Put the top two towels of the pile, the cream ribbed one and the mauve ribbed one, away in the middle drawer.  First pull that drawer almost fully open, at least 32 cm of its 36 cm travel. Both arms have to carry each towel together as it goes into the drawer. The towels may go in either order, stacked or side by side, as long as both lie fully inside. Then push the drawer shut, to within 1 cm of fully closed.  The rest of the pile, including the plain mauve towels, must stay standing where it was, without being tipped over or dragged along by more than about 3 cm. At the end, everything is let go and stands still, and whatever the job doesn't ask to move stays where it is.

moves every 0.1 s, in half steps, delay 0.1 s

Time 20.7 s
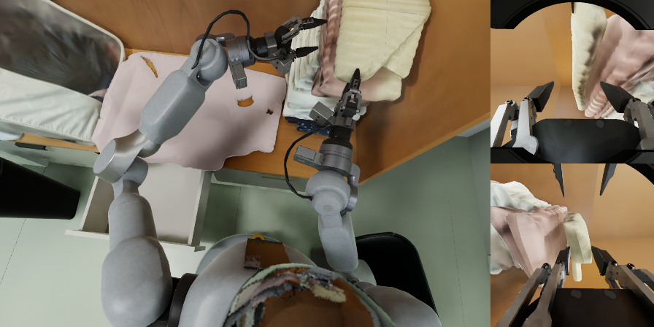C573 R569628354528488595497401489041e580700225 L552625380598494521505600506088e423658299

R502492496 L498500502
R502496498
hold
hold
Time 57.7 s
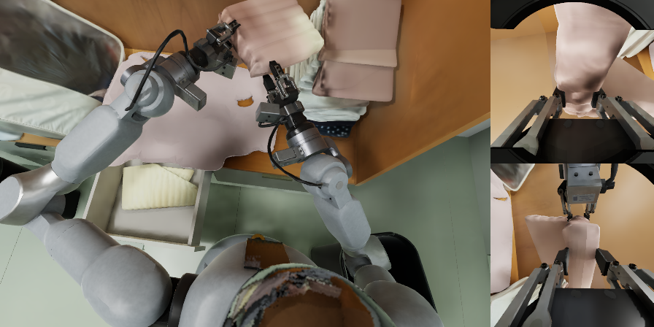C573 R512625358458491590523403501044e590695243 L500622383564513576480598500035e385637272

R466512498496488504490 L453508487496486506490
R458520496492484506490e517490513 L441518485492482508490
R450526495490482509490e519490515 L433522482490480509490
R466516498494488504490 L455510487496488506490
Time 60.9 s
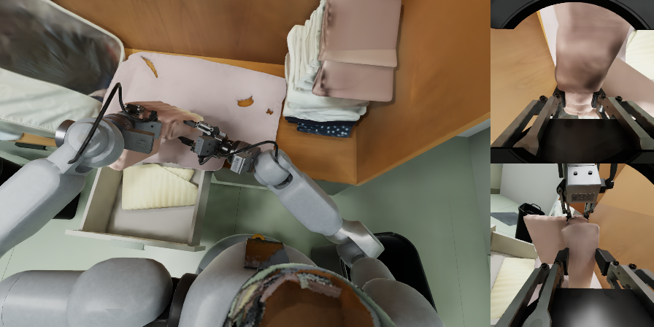C573 R451666333410510542530445578044e585693250 L425669344492579561473557422035e372612230

R480528467488494501490 L478522461488496503490e505462476
R475530457484494501490 L473526451486494501490
R473536447482492501490 L471532442482494501490
R482526465486494501490e506498500 L480522461488496501490
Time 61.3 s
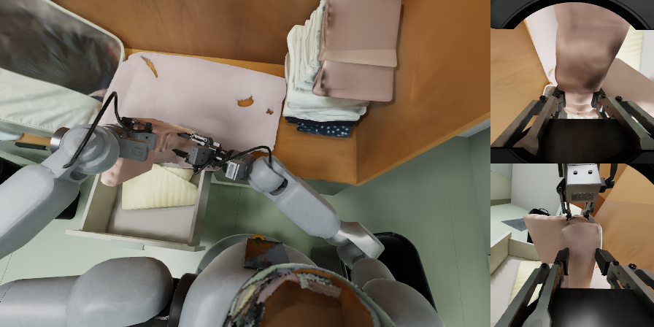C573 R446672325408513536527454584044e586694249 L419675334488585552476548416035e373605225

R480526465486494501490e508496504 L480522461488496503490
R475532455484494501490 L475528451486494503490
R471538446482492501490 L468534440482494503490
R480526461486494501490 L477524457488496501490
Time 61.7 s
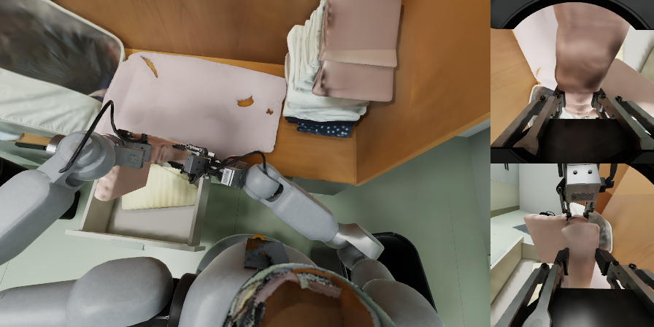C573 R442677317406516531524463590044e586694248 L415680325486589542479539410035e374601220

R482532467486494499490 L480530463488496501490
R480542463482494499490e502500498 L478542459484496501490
R475552455478494501490e500502496 L473550449480494501490e506474502
R482536469486496501490 L482532467486496501490e506478502
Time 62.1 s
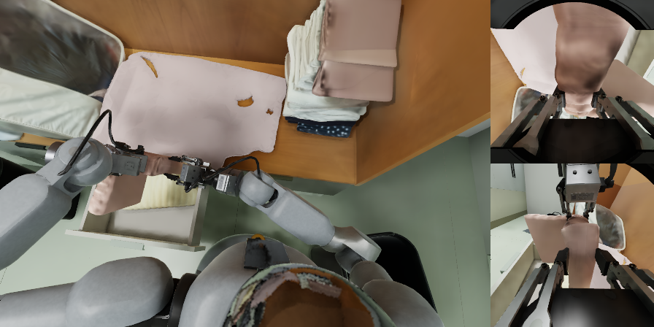C573 R438684309405519526520473594044e585695246 L410688316484593532482529406035e375598218

R487542479486496501490 L487540477486498501490
R487556481482496499490 L485554479484498499490
R485570475478496499490 L482570471480496499490
R487548483486498499490e500500502 L487546481486498501490
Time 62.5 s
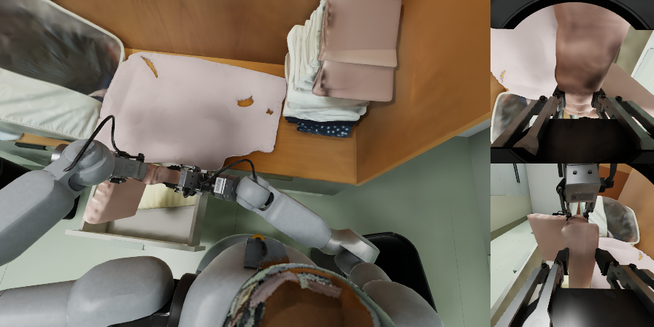C573 R435693304405522521518483597044e584696244 L408698310484596521485519403035e375597221

R494552492488498499490e504496508 L492548492490500501490
R496562500488498499490 L496560502490500499490
R498576498486498499490 L496576498486500499490
R496554498490500501490 L496550498490500501490
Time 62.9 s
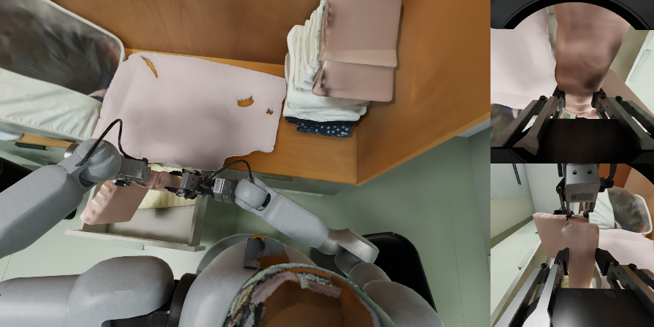C573 R434704304405524519517491598044e584696244 L406709309484598513485510402035e374602228

R498554500492498500490 L496550500492500500490
R498566504492498500490e498498508 L496562506494498500490
R500580504490498501490e497498510 L498576506492498500490
R500556502494500500490 L498552506
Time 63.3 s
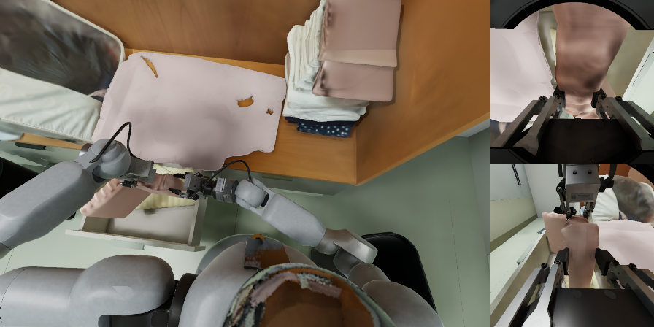C573 R434716304405525517516497599044e583696244 L406721309484599507486505401035e373611234

R498554504 L496550506
R496564506496498500490 L496560508498500502490
R498576504494498500490 L498570506
R500556502 L498550506
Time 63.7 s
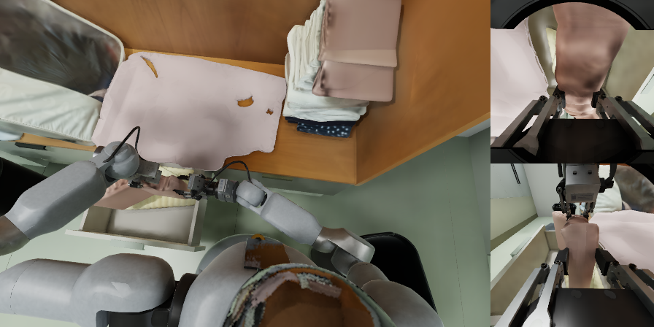C573 R434727306405525516516499599044e581696245 L406733310484599505486503401035e373619239

R500546502e493496514 L498540506500500502490
R498544504498498502490e493496516 L498538508
R500542504 L498536508
R500534502 L498528506
